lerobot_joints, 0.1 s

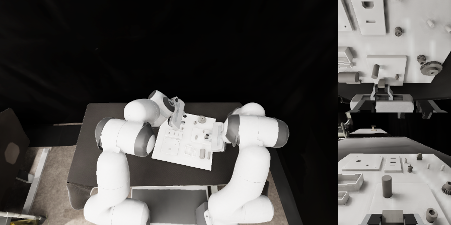R joints -4 31 -12 -135 83 111 -119, 449 -231 53, 21 86 -47, 97 -23 0, 20. L joints -10 29 -14 -113 -56 132 -11, 531 -76 152, -17 -68 -71, 97 -24 0, 39. Camera -81 49 1200, 54 -2 -84, -3 -100 1
{"right_j1.pos": -4.3, "right_j2.pos": 30.9, "right_j3.pos": -12.1, "right_j4.pos": -135.0, "right_j5.pos": 83.0, "right_j6.pos": 111.0, "right_j7.pos": -119.0, "right_grip.pos": 25, "left_j1.pos": -9.9, "left_j2.pos": 29.2, "left_j3.pos": -13.9, "left_j4.pos": -112.9, "left_j5.pos": -55.8, "left_j6.pos": 132.4, "left_j7.pos": -10.5, "left_grip.pos": 50}

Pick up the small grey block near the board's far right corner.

{"right_j1.pos": -4.2, "right_j2.pos": 31.4, "right_j3.pos": -11.8, "right_j4.pos": -134.9, "right_j5.pos": 83.6, "right_j6.pos": 111.9, "right_j7.pos": -119.9, "right_grip.pos": 0, "left_j1.pos": -9.9, "left_j2.pos": 29.1, "left_j3.pos": -13.9, "left_j4.pos": -113.0, "left_j5.pos": -55.8, "left_j6.pos": 132.4, "left_j7.pos": -10.5, "left_grip.pos": 51}
